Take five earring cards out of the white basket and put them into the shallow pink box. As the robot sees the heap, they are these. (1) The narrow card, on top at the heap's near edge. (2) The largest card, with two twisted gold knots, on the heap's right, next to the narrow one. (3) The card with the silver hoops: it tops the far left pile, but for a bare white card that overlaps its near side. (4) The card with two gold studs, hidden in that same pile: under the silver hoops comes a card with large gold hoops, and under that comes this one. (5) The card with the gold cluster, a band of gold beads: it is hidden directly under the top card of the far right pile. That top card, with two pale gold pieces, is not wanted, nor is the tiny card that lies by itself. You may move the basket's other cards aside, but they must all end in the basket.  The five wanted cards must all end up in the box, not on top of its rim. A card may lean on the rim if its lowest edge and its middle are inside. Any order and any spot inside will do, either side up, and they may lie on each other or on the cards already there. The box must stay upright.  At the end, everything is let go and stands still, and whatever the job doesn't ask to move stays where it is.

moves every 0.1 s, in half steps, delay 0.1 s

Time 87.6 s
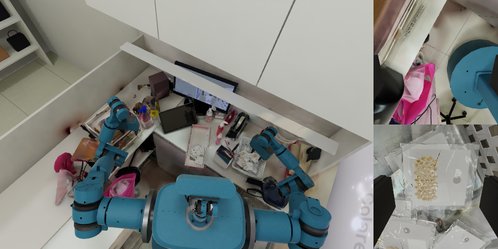C558 R615808386503600499556497417058e651758328 L418768403503600503599497489072e391752365

R499508498
R501506497
R502506499
R500506500
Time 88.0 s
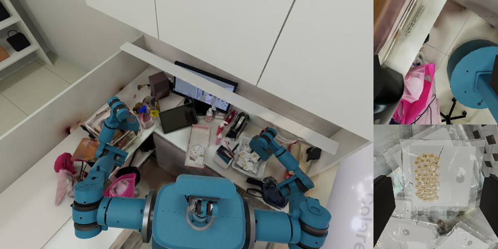C558 R614810386503600500557499418058e651759327 L418768403503600503599497489072e391752365

R499504498
R499504498
R500504500
R499504498
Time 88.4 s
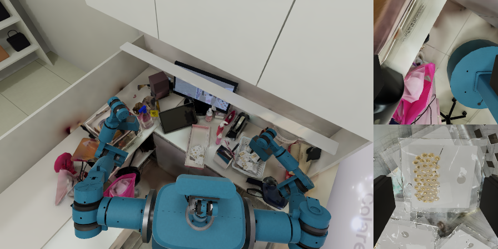C558 R614811386503600501557499418058e651759327 L418768403503600503599497489072e391752365

R499506498
R499506498
R499504498
R500504500
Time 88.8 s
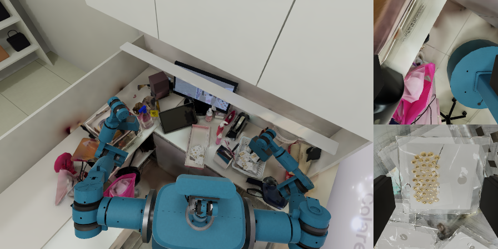C558 R614812386503600500557499418058e651760326 L418768403503600503599497489072e391752365

R500504500
hold
hold
hold
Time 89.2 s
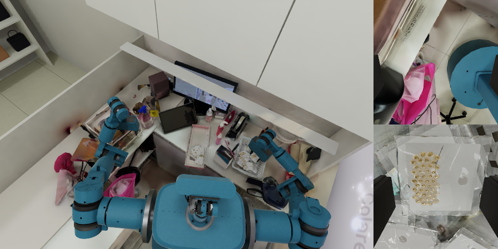C558 R614812386503600501557499418058e651760326 L418768403503600503599497489072e391752365

hold
R502506499502502503500
R504512495
R503510494
R501508497
R500510500
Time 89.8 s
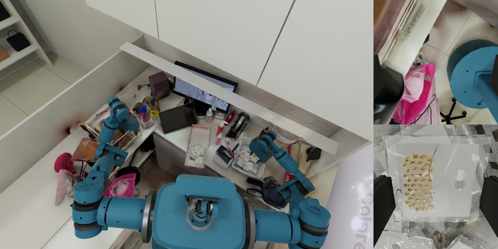C558 R615814385501600501556500417058e651761324 L418768403503600503599497489072e391752365

R500508500
hold
hold
R500500500500500500495
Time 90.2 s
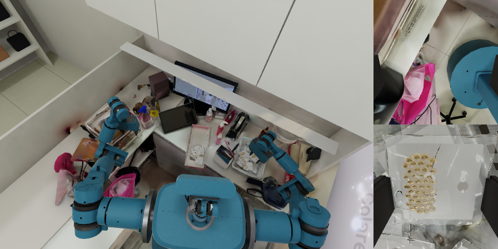C558 R614815385501600501556500417058e651761324 L418768403503600503599497489072e391752365

R500500500500500500495
R500500500500500500493
R500500500500500500493
R500500500500500500493
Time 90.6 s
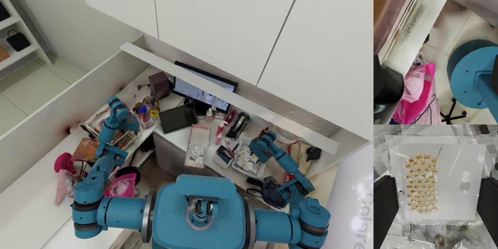C558 R615815385501600501556500417051e651761324 L418768403503600503599497489072e391752365

R502500499500500500493
R500500500500500500493
R500500500500500500495
R500500500500500500495
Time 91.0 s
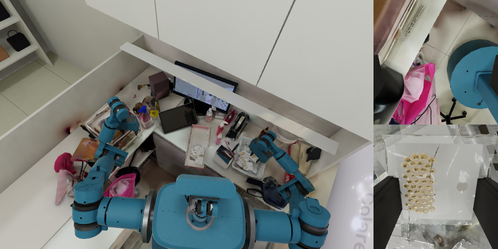C558 R615815385501600501556500417047e651761324 L418768403503600503599497489072e391752365

R500494500500500500507
R500490500
R500482500
R500474500
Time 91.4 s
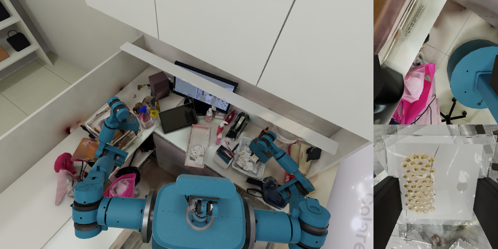C558 R615815385502600501556500417047e651761324 L418768403503600503599497489072e391752365

R499476503
R500490500
R500498500
hold
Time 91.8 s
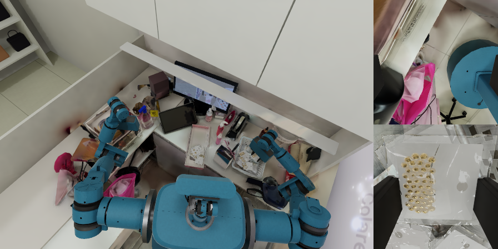C558 R615811385502600501556500417047e652760325 L418768403503600503599497489072e391752365

hold
R488486500502502503500e497498504
R456446499501504511500e488488520
R421396494503506517500e476474543
R400358485503504519500e467462560
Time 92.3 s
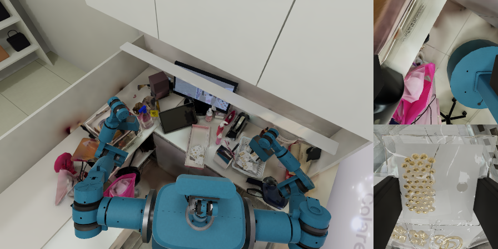C558 R609803384496600501553503415047e650758328 L418768403503600503599497489072e391752365

R401338470505500518500e460452568
R418336459508498514500e457446567
R442352452509494509500e457444563
R463376454511492503500e461446554
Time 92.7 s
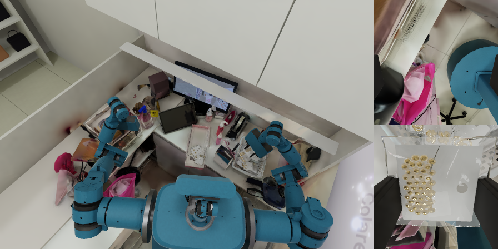C558 R591770376486599504551511415047e643749341 L418768403503600503599497489072e391752365

R481410465512494500500e468456541
R492448482509496500500e481474524
R496480493e491488509
R499496498
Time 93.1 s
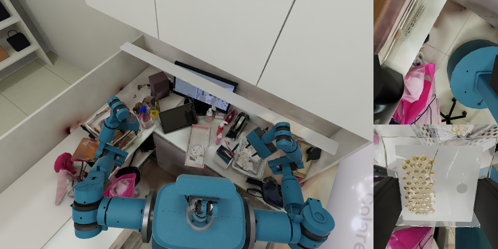C558 R587754369485598510554517418047e637741349 L418768403503600503599497489072e391752365

hold
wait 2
R483502507e490500503
R440506529498502508500e467500511
R388512553497504515500e439502518
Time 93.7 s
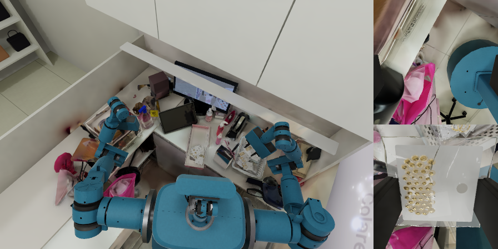C558 R584754371483598510554517417047e634741350 L418768403503600503599497489072e391752365

R350522572498504517500e414500523
R327530584502504515500e395498522
R324536591506506510500e386494517
R335538587512506505500e389492511
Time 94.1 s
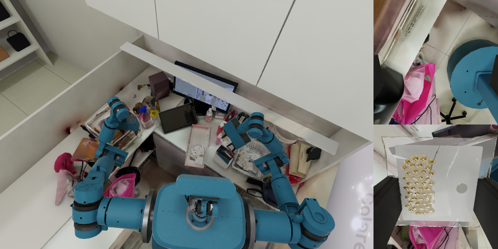C558 R547760390471595512547525415047e614740354 L418768403503600503599497489072e391752365

R358536574515502503500e402492504
R392528557514500501500e422494500
R438516532511500499500e451496498
R475506509e481498499
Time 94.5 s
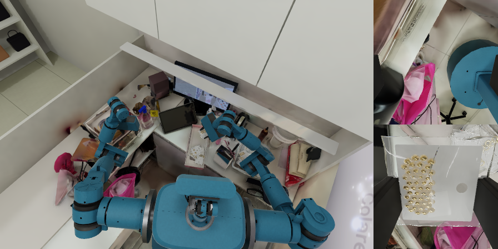C558 R525766402470593522545534417047e599739355 L418768403503600503599497489072e391752365

R496502500
hold
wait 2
R495514498496498497500e496498500
R478550489489496492500e481496499
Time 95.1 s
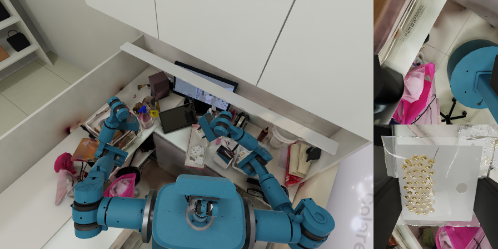C558 R523767403471593522546534418047e596739354 L418768403503600503599497489072e391752365

R464592481483494486500e466496496
R462624473479494479500e453494494
R473642472477496476500e445492492
R487642477482500476500e441494489
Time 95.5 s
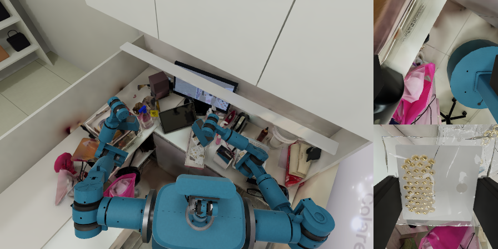C558 R516791399484598507553515416047e587737353 L418768403503600503599497489072e391752365

R502630487487504477500e442494486
R512606498491506480500e447494486
R517574506496506484500e456496488
R513542507498504492500e476498493
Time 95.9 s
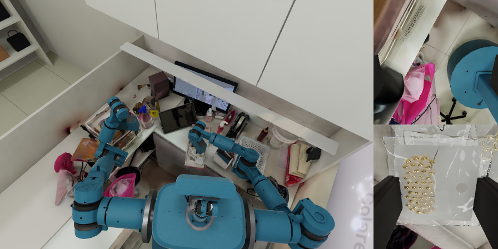C558 R517813398497600501551502414047e578736351 L418768403503600503599497489072e391752365

R505516502e494500497
hold
hold
hold
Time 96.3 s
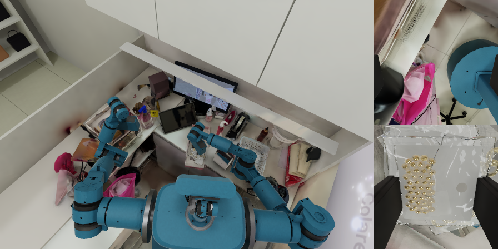C558 R518816398499600500550500413047e576736350 L418768403503600503599497489072e391752365

hold
R499500498500500500526
R500500500500500500526
R500500500500500500515
hold
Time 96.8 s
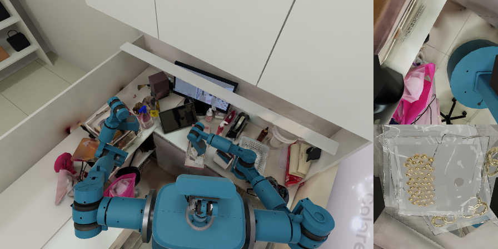C558 R518816398499600500550500413072e576736350 L418768403503600503599497489072e391752365

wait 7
R495488496500498500500e503502501
R490454490504496503500e509508500
R486418492507496505500e518516499
R491398500509498509500e515518498
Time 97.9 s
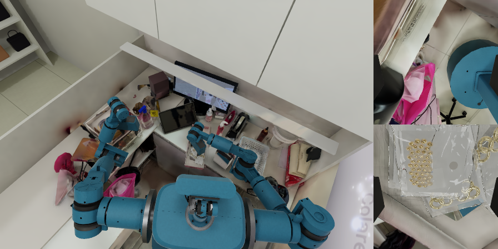C558 R516809397499600502552502414073e577737350 L418768403503600503599497489072e391752365

R505400509512504509500e516518496
R508430510509506509500e512516498
R503474505e504506500
R500496500
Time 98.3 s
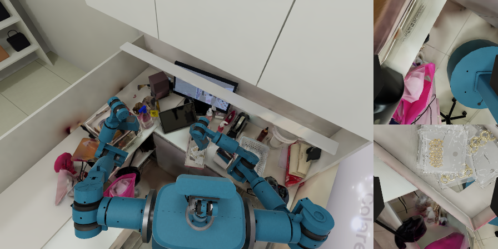C558 R517793398493599509550511414073e579740350 L418768403503600503599497489072e391752365

hold
hold
hold
hold
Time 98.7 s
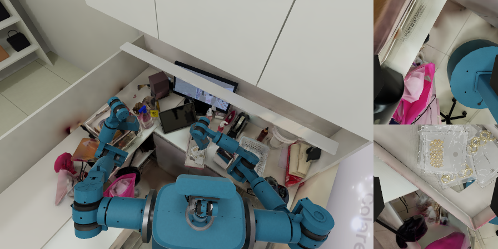C558 R517792398493599509549511414073e579740350 L418768403503600503599497489072e391752365

hold
hold
hold
hold
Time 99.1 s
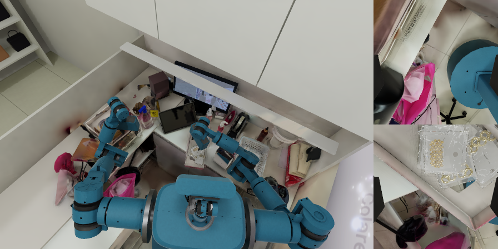C558 R517792398493599509549511414073e579740350 L418768403503600503599497489072e391752365

hold
hold
hold
hold
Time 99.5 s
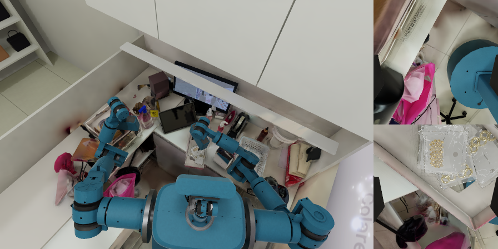C558 R517792398493599509549511414073e579740350 L418768403503600503599497489072e391752365

done
